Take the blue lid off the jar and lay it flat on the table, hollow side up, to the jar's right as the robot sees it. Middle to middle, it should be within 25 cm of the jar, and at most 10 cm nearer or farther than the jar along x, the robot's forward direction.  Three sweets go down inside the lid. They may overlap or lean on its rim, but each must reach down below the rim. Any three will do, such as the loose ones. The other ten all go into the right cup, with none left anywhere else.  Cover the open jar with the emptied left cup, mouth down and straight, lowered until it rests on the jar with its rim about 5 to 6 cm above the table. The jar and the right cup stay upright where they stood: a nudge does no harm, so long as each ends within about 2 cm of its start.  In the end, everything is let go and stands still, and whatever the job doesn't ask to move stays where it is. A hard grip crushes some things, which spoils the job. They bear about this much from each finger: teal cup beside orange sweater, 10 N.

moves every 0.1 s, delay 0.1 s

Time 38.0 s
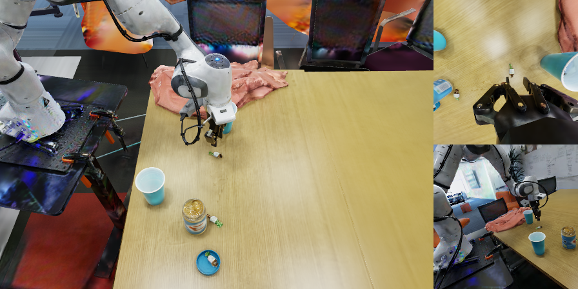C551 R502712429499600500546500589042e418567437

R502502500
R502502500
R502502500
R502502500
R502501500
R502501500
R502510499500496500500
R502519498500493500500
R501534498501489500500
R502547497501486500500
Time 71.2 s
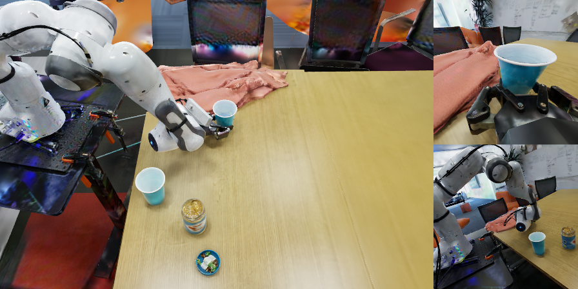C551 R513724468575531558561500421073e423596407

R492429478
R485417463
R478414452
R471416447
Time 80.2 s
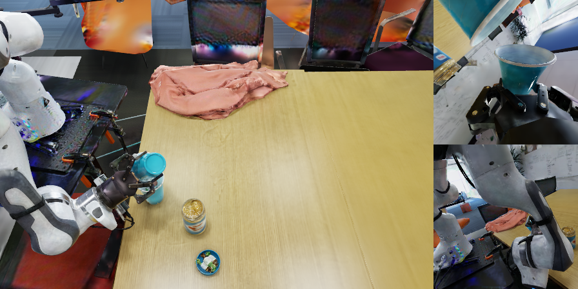C551 R458673380580475555443442557073e378577368

R521490488485502486500
R536491477484502486500
R547496468483503485500
R554503463483503485500
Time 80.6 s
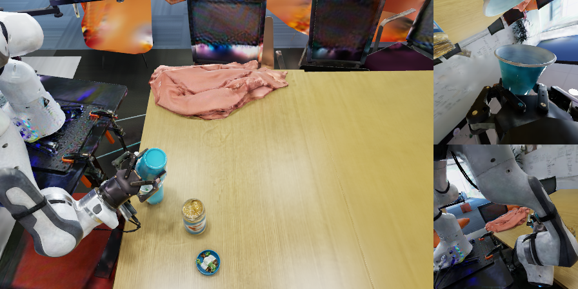C551 R463668377578472557437461567073e378577367

R557513462483503485500
R560520463483504485500
R556529466484504486500
R551535470484504486500
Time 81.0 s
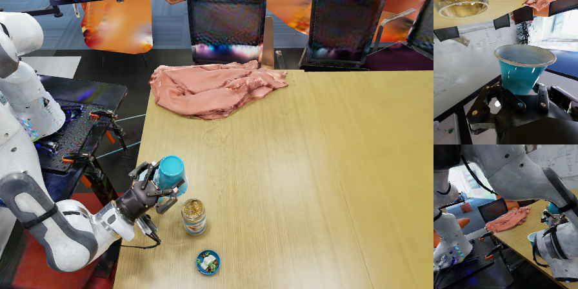C551 R477665367575470559435483574073e381583366

R537538478488503490500
R526538485492502493500
R516532491496501496500
R512524494498500498500
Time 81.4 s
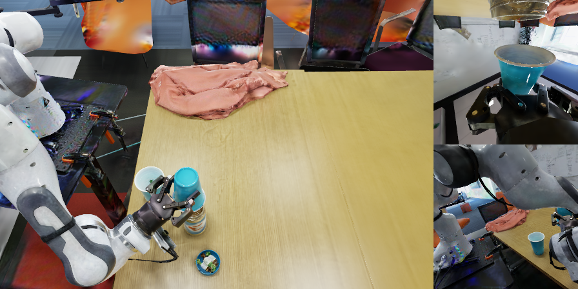C551 R486671361574469560436497577073e385594365

R509517496
R508513497
R507511499
R507511500
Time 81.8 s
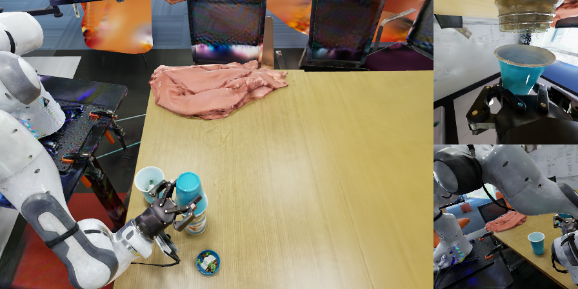C551 R487673360574468559437498578073e385598364

R506510501
R504508500
R502505499
R500502499
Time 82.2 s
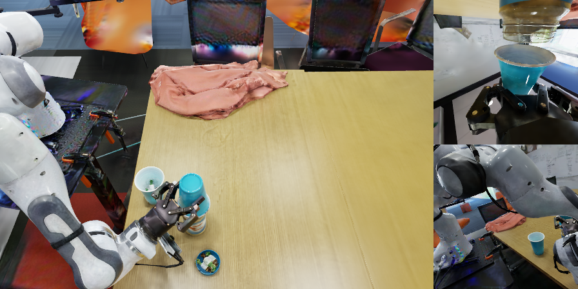C551 R488676360573468560437499577073e386600364

hold
R498499499
R498499500
R498499500
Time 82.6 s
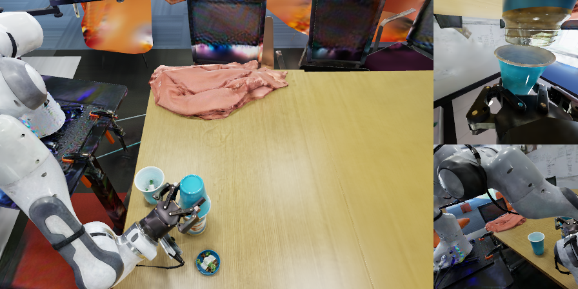C551 R489676360573468560437500577073e387601364

R498499501
R499498501
R499498502
R499498502
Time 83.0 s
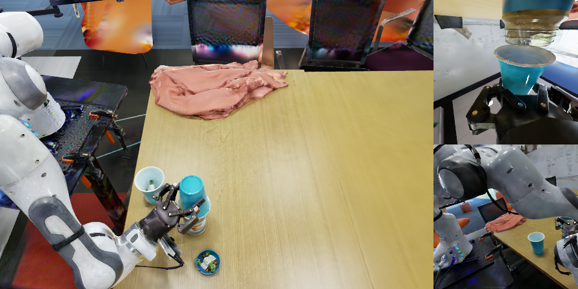C551 R488677360574469560437499577073e387602364

R499498502
R498502501
R498505501
R498514501499500501500
R498522501
R499529501
R501534500
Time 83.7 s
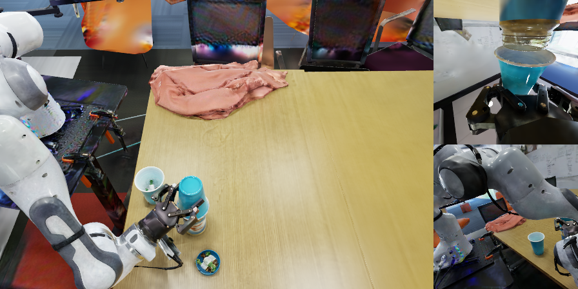C551 R487679360574470561436498577073e387603364

R503536500
R503535499
R503531498
R503527498
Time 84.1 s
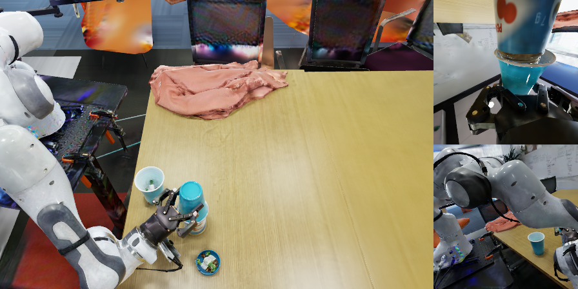C551 R487687361574470560436497577073e387609364

R503521498498501499500
R503517498
R502512498
R502509498e496511498
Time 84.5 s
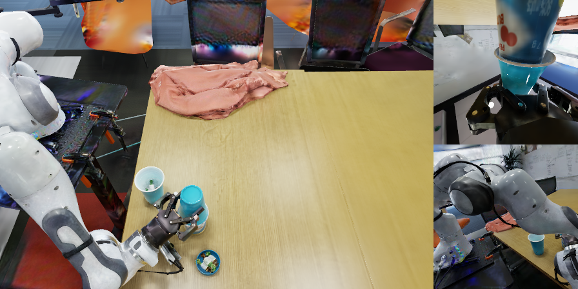C551 R487691361574470560436497577073e388613365

R502508498
R503507498
R503507498
R503507498
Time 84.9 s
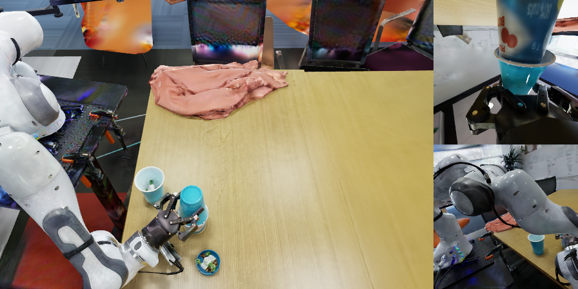C551 R487692361573471562435498576073e388614365

R503506497
R501504497
R501502497
hold
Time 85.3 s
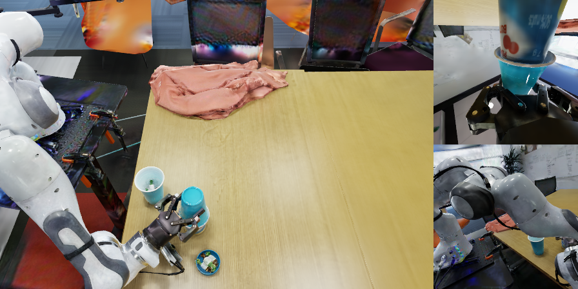C551 R488693360574471560436498577073e387616364

hold
hold
hold
hold
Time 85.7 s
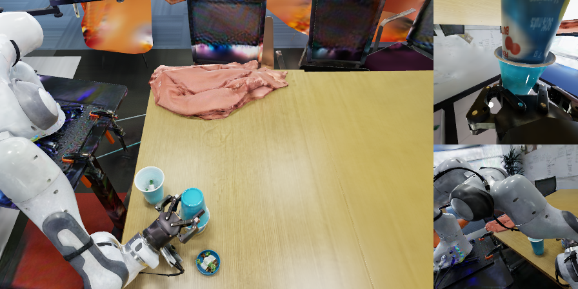C551 R488694360574470560437499577073e387616364

R500499501499500500513
R500499501499500500513
R500499501499500500511
hold
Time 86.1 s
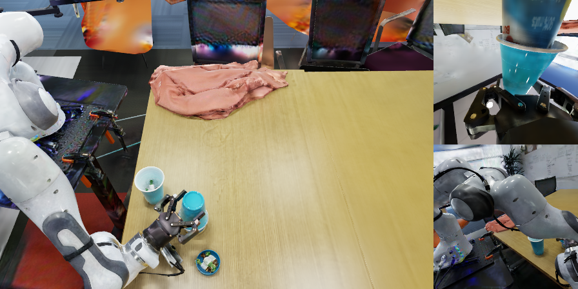C551 R488694360574470560437500578085e387616364

R499496500
R499492500
R495483497
R491475494
R480469487
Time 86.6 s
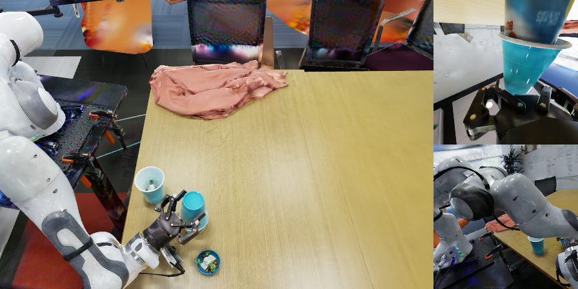C551 R488692359574471560437501578086e386615364

R469467482
R462467479
R458468478503499502500
R464473484504498502500e478474492
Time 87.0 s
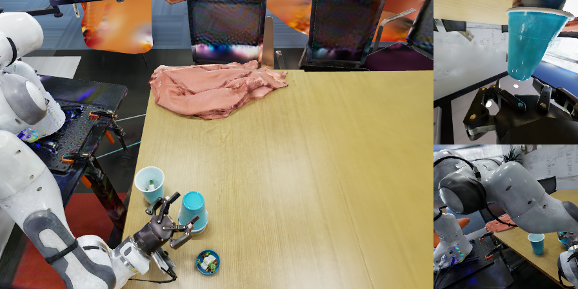C551 R483685352575472560438503578086e383609362

R472478491504498502500e482479494
R481483499504498501500
R489487504504498500500
R493489507504498500500
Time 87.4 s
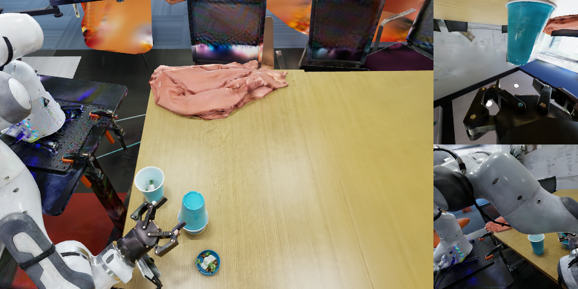C551 R476681347575473560438502578086e378605360

R494490507504498500500
R494490506504499500500
R493491505504499500500
R494492504503499500500
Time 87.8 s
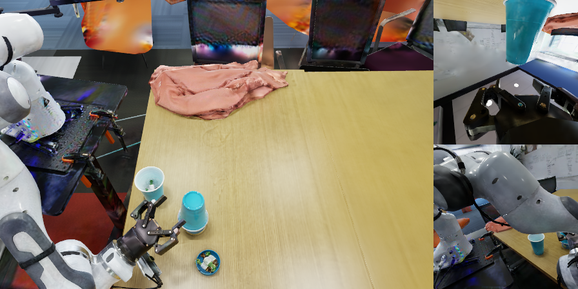C551 R476680348575472561437501578086e378604360

R495494501
R497496500
R499498500
hold
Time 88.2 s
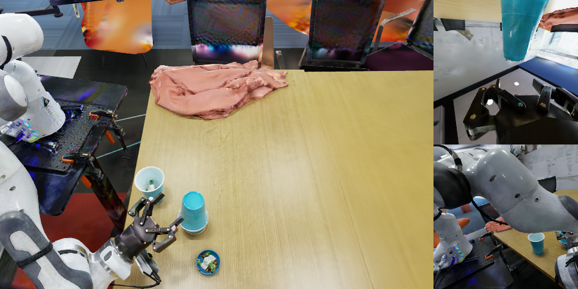C551 R474678349574471560437499577086e377603360

hold
hold
hold
hold
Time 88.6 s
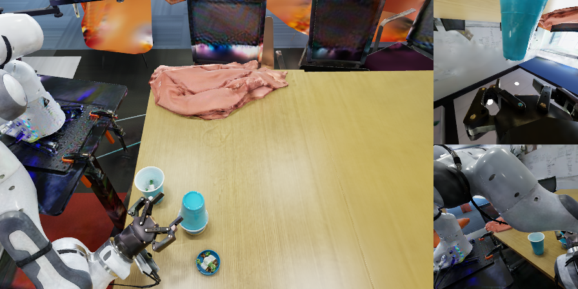C551 R474678349574471560437499577086e377603360

hold
hold
hold
hold
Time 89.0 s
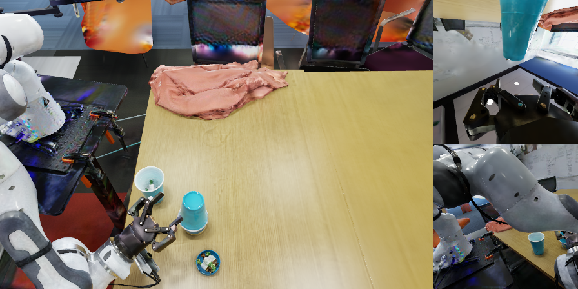C551 R474678349574471560437499577086e377603360

hold
hold
hold
hold
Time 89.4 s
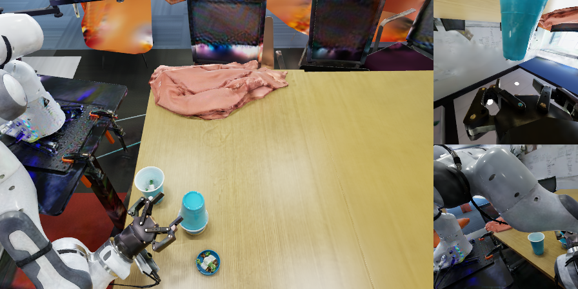C551 R474678349574471560437499577086e377603360

hold
hold
R500502499
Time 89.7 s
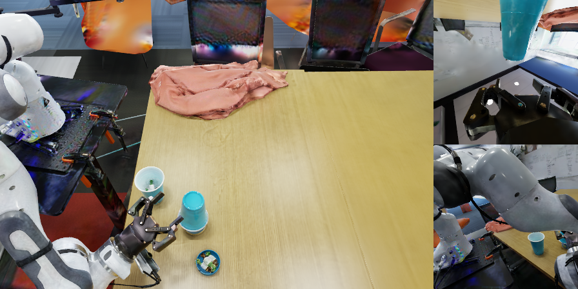C551 R474678349574471560437499577086e377603360

R500502498
R500502498
done
